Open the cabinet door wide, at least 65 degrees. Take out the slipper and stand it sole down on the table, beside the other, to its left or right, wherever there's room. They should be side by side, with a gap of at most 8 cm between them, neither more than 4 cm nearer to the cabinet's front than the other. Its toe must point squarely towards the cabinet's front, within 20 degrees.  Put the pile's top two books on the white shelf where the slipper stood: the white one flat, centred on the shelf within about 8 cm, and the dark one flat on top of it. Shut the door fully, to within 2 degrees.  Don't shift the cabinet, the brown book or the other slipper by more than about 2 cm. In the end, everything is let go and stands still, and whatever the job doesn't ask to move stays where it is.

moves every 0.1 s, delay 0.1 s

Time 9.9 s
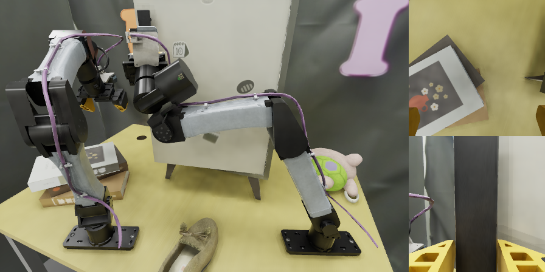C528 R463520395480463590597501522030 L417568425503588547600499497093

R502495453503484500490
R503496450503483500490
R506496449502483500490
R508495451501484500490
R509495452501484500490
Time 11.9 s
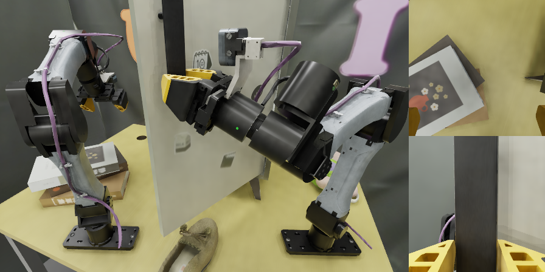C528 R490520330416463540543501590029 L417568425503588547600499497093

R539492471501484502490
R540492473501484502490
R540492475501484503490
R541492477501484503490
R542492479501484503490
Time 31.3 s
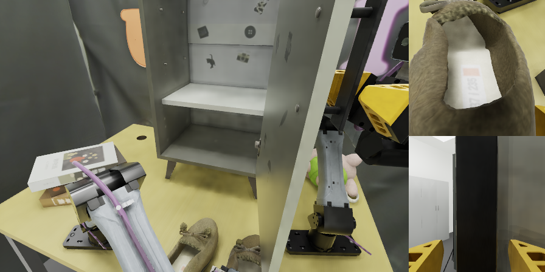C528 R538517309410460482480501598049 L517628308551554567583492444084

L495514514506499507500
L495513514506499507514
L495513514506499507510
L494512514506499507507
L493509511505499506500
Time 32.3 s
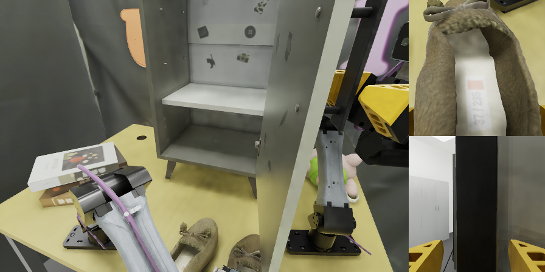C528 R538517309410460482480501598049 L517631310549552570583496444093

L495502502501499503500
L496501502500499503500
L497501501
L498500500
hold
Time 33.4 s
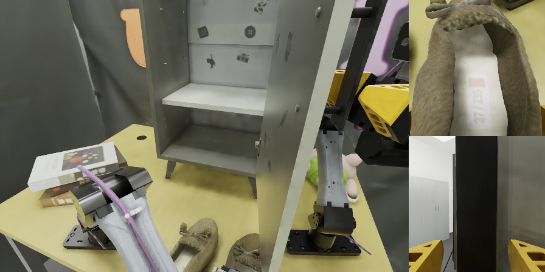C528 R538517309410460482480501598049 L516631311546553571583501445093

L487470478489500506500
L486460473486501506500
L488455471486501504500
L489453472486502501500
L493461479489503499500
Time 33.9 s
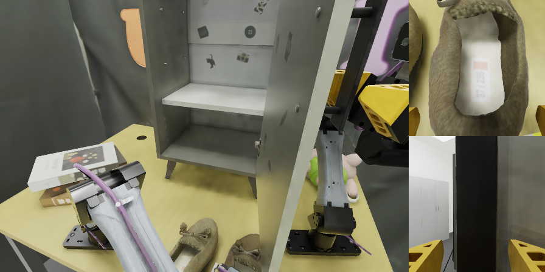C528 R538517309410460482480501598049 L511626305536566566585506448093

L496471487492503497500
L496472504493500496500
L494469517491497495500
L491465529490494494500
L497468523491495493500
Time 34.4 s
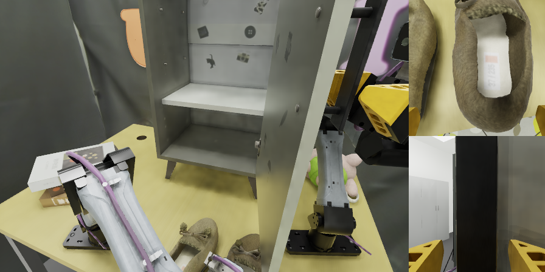C528 R538517309410460482480501598049 L505620309531571564586508450093

L499472525490494492500
L497477528491493492500
L493477533490493492500
L500477522490494490500
L501477521489495489500
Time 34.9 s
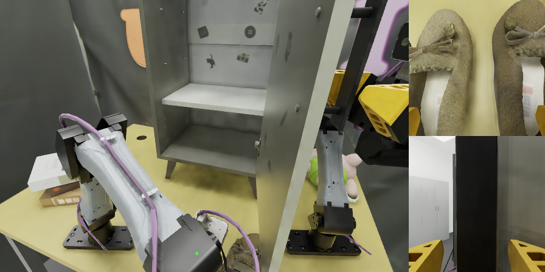C528 R538517309410460482480501598049 L500613324522574563591507460093

L500480523489494489500
L496481531489493489500
L501481522490495488500
L501481520490495487494
L500484522490495487494
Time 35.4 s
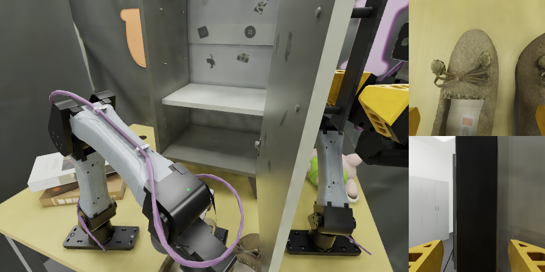C528 R538517309410460482480501598049 L495609336517578560595502469091

L496485530490493488500
L501485523491495487500
L501485522491495486500
L499487523491495486500
L495487531491493486500
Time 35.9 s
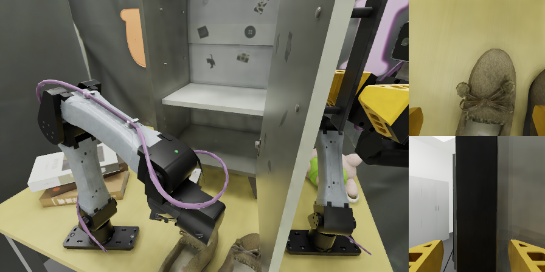C528 R538517309410460482480501598049 L488606349512582556598499481088

L500486522492495486500
L500487522493495485500
L498490524493495485500
L493490532493492484500
L500488523494495484500
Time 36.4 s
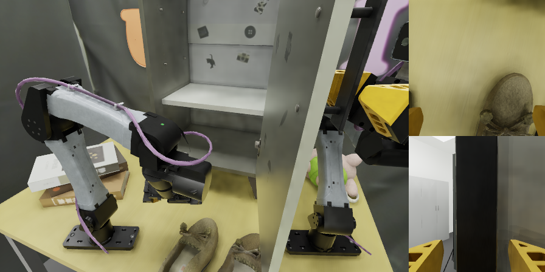C528 R538517309410460482480501598049 L480604362508586551600493495088

L500489522495495483495
L498491524496494484495
L493492531496491483500
L499489524498494483500
L499490523499495482500
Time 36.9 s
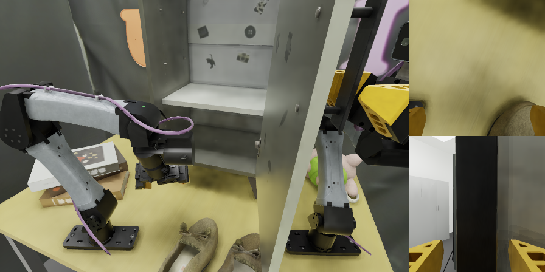C528 R538517309410460482480501598049 L471603373507589546598487511083

L497491525500494482500
L491491531500491481500
L499489524502494482500
L498488523504495482495
L495489526505493482495
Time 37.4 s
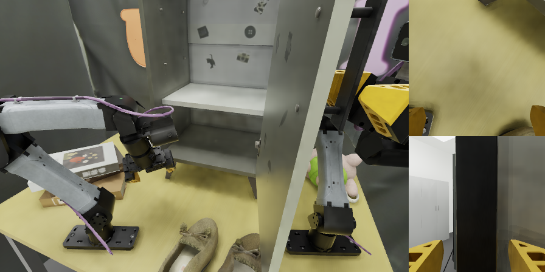C528 R538517309410460482480501598049 L462603381507590543595481525081

L489489531506490481500
L485487531508489481500
L485487530510490482500
L489487529511492483500
L487487529514492484500
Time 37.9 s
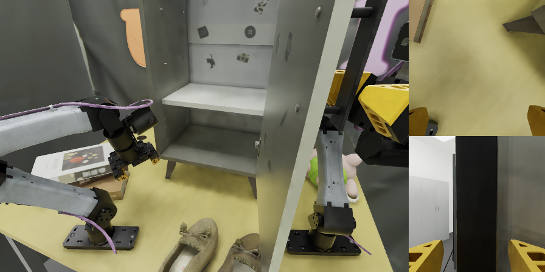C528 R538517309410460482480501598049 L447604389506590542583472549079

L484486530516491485500
L489485528517493487500
L486484528519493489495
L481484529520491490495
L485483528520493491500
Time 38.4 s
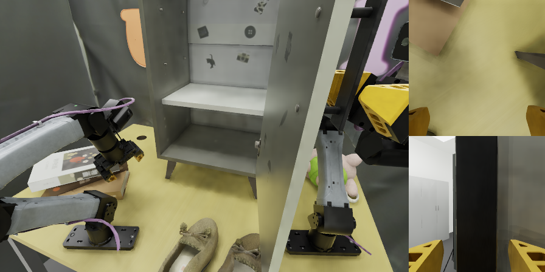C528 R538517309410460482480501598049 L435606392504589545567464565074

L481482528522492493500
L478482529523492495500
L481481528523493497500
L476481528524493499500
L472482527525492501500
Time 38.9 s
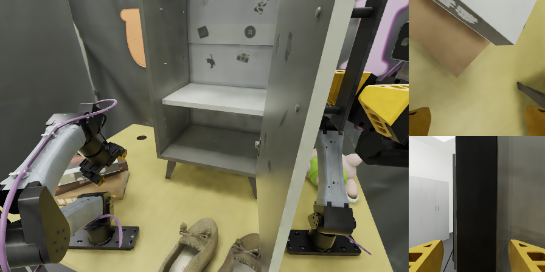C528 R538517309410460482480501598049 L426608393502587550549456575074

L474481526524493502500
L470481525524493505494
L465480525525492506494
L466480523524492507500
L463480520524492509500
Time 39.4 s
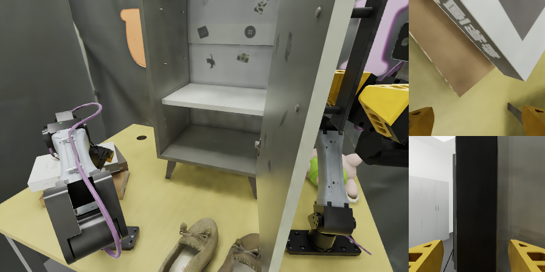C528 R538517309410460482480501598049 L414611393494582556523446581069

L459480518524492511500
L462480517522493512500
L459482514522493513500
L455484511522493513500
L458484510519493513500
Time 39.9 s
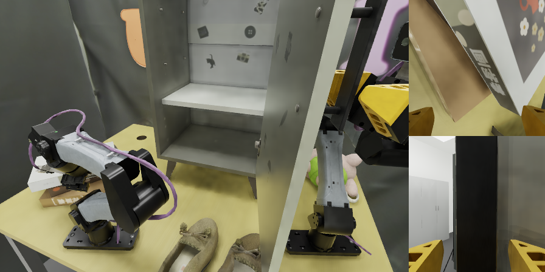C528 R538517309410460482480501598049 L404612393486574566504434575069

L456485506519493514500
L454484504521493516500
L457484502518494516500
L456485499518494517500
L453484497519494518500
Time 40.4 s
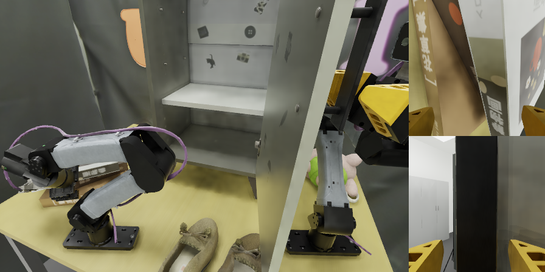C528 R538517309410460482480501598049 L394615391477565573487424564069

L448488490521491517500
L448488488521491518500
L459484493515497521500
L461482494513499523500
L463482494512500523500
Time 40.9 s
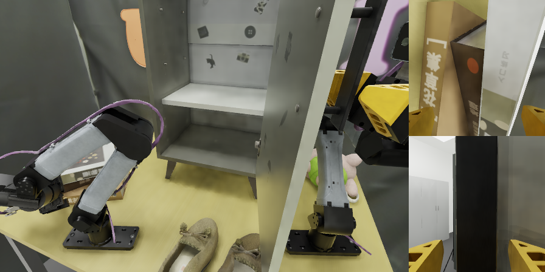C528 R538517309410460482480501598049 L382618386466550580473414542069

L464485492512499522500
L470486493509500520500
L473485494507501521500
L475483495505501521500
L477486496505501519500
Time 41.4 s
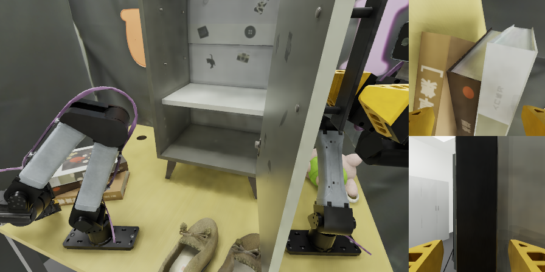C528 R538517309410460482480501598049 L375619384461538584473408529069

L479487496504501518500
L480487496504501517500
L480487495504501517500
L481487495504501516500
L484487497502501516500
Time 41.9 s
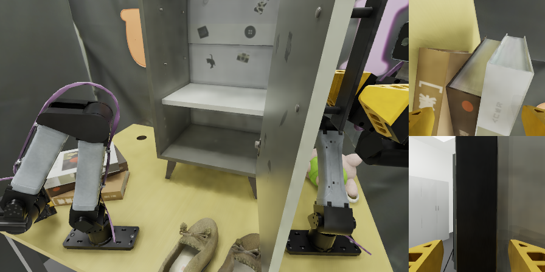C528 R538517309410460482480501598049 L371621383460532586474406523069

L486485498500502516500
L488484499499502516500
L489485499499502515500
L489485499499502515500
L489485499499502515500
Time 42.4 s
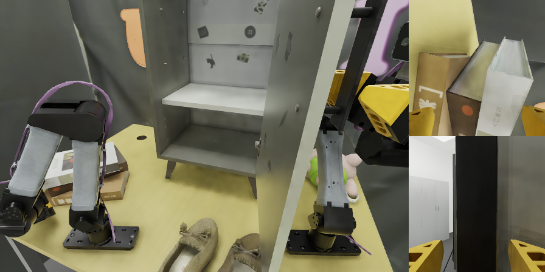C528 R538517309410460482480501598049 L370620383459530586475406521069

L489486498499501514500
L490489498498501513500
L492491498498500510500
L494494498498500508500
L496496499499500505500
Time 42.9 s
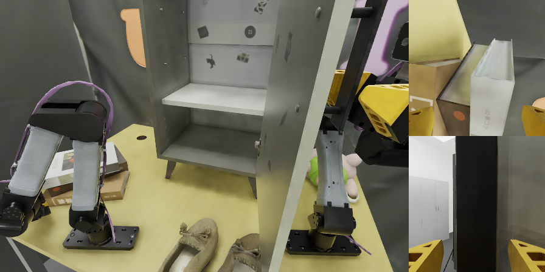C528 R538517309410460482480501598049 L368617382457526587486403522069

hold
hold
hold
L502502500
L502502500
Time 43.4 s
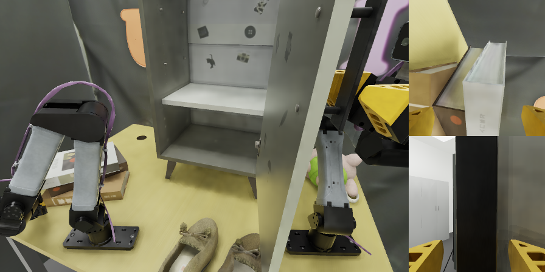C528 R538517309410460482480501598049 L367617382457525587488403522069

L502502500
L502502500
L502502500
L502502500
L501502500
L498501506
L496501511
L492499515
L486496515498499502500
L481495513497498504500
L479495513496496504500
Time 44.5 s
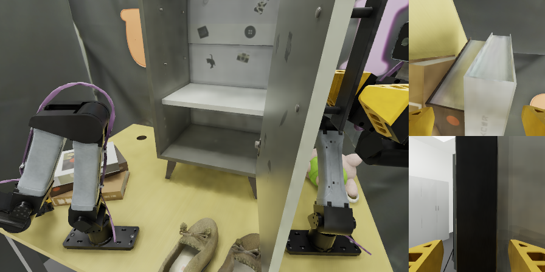C528 R538517309410460482480501598049 L368617388460524589485403520069

L479496513497496503500
L480498513497495502500
L480499512497495502500
L480498511498495503500
L484498507498495503500
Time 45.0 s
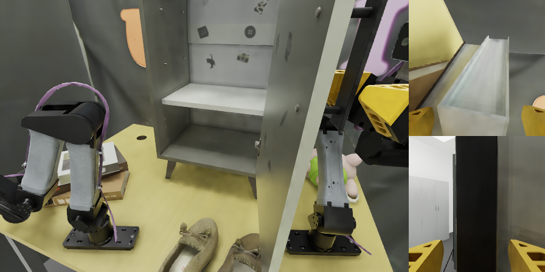C528 R538517309410460482480501598049 L364617393460525588486403522069

L487498504499496503500
L490497502499496503500
L491498501498496502500
L491499501498496502460
L491499500498497502460
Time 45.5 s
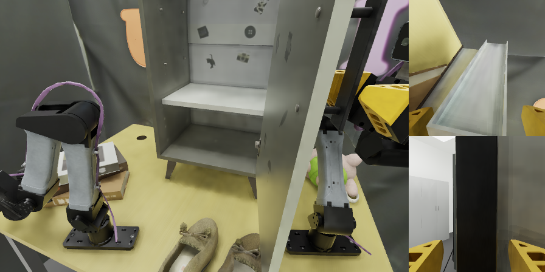C528 R538517309410460482480501598049 L363617394459526588486403521049

L493498500499498503460
L494501499499497501460
L495501499499497500460
L496501499499498499460
L497488498504498500490
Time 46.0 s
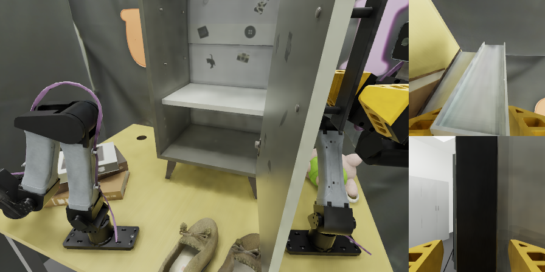C528 R538517309410460482480501598049 L362616395458524588490403522041

L497475498508498502490
L497462498513498503490
L498453499515499505461
L498445499517500507463
L499439499518501511464
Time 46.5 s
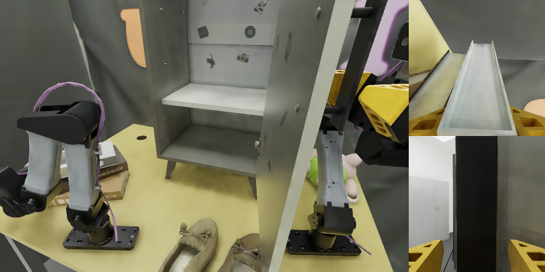C528 R538517309410460482480501598049 L361611395454518587487402513036

L501443500515503511465
L506451503512507511465
L508463504508508509490
L509469504506508509490
L510472504505509508490
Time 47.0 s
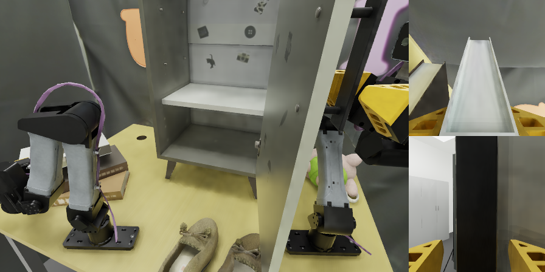C528 R538517309410460482480501598049 L359603394449508586490401503036

L510473504504509508490
L509476503504508508490
L507478503503507508490
L505482503502505507490
L502489502501503505490
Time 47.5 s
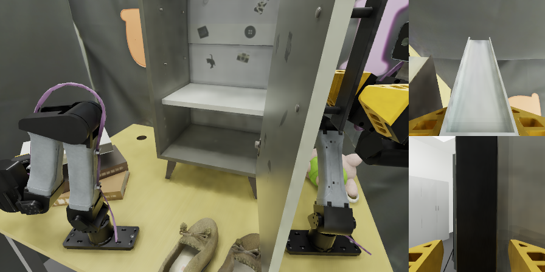C528 R538517309410460482480501598049 L362598395455502589495400500036

L499493500
L495498499
L493501498500497499490
L493501497499496498490
L493502497499496498490
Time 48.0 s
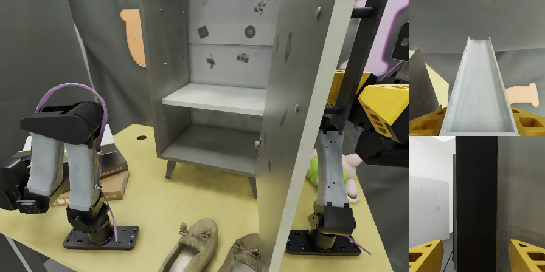C528 R538517309410460482480501598049 L363596396458500591499400499036

L495503498500497498490
L495506498500497497490
L496506498500497497490
L496506498500498497490
L497506499
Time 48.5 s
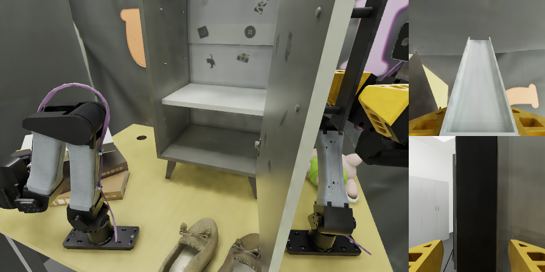C528 R538517309410460482480501598049 L362595395457500590499400499037

L499505500
L500503500
hold
L502500501
L502499501
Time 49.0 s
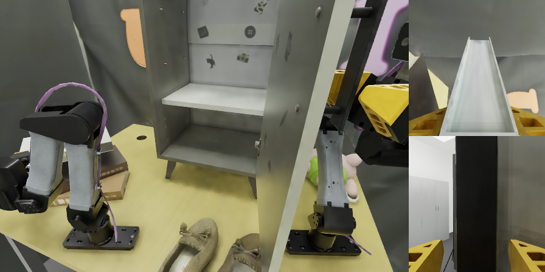C528 R538517309410460482480501598049 L361597395455501589496400499037

L502499501
L502499501
L502499501
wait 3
L506485507500499501490
L510470514500497501490
L513456518501495502490
L513452520502493500490
L512453518503491495490
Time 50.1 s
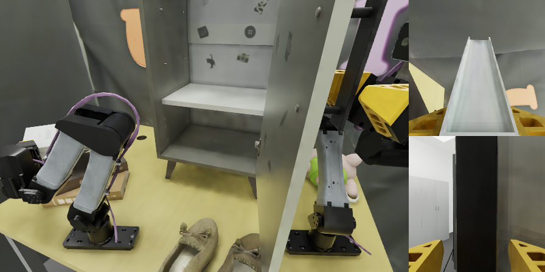C528 R538517309410460482480501598049 L367584400456497590505400499037

L508453514504486492490
L509447508505481492490
L511441504507478493490
L513438495508477494490
L515435487509476497490
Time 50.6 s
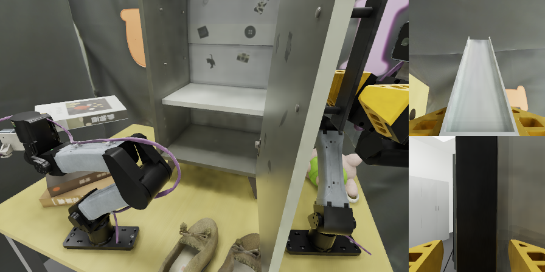C528 R538517309410460482480501598049 L377568409448500585497400498037

L517433475510475499490
L521428468512475503490
L513435469513480506490
L515428458515481508490
L508432462517485510490
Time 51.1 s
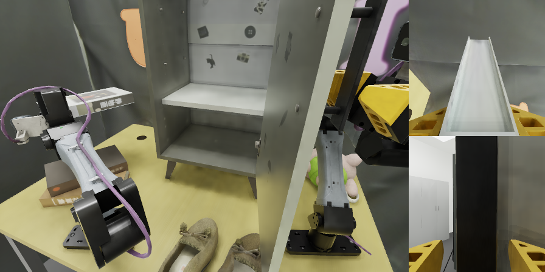C528 R538517309410460482480501598049 L385562405435513575487401505036

L505433467519487512490
L515420464523490514490
L516420472523493514490
L516418476525496515490
L509421480528496515490
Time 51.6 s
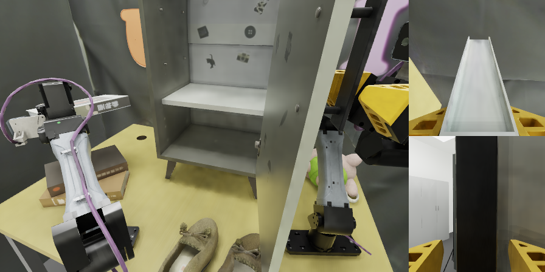C528 R538517309410460482480501598049 L388560398429518568486402512036

L503426482527495514490
L502430483527495514490
L509424473527496514490
L510425475527498514490
L510431480526499513490
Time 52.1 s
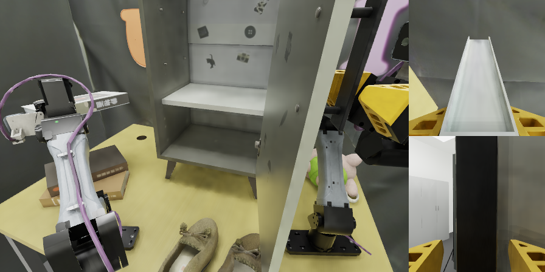C528 R538517309410460482480501598049 L389555393425513564489401507036

L511439477522499511490
L515446473518500509490
L515452477515501508490
L516455472515501508490
L516457466516501508490
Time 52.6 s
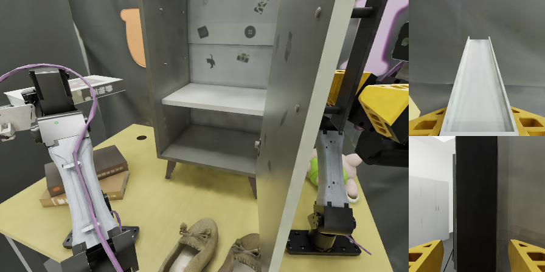C528 R538517309410460482480501598049 L393545382423505563492400499036

L514458459515499507490
L508461462515496506490
L504463460515497505490
L504466461515502504490
L507468459514507503490
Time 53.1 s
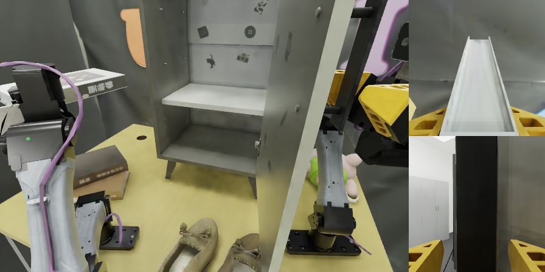C528 R538517309410460482480501598049 L398540368424501565494400495036

L505470467514505502490
L499472466514508501490
L493476467513514500490
L493479477511514499490
L493481483511516499490
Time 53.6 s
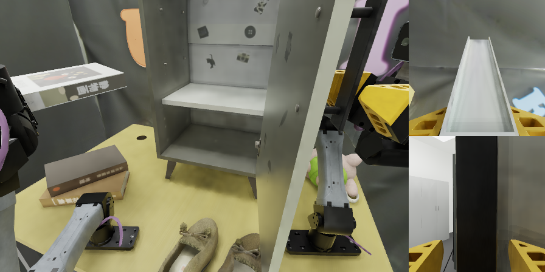C528 R538517309410460482480501598050 L399535352439497579493401491036

L494482490510517498490
L497483501508521498490
L502482509508525498490
L509481518508526498490
L515481524507528498490
